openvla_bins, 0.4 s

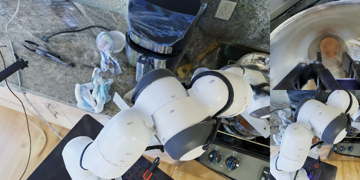R 486 125 1024, 1 42 91, -62 -71 34, 42. Camera 1040, 0 -43 -90

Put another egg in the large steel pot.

108 98 68 128 128 128 120
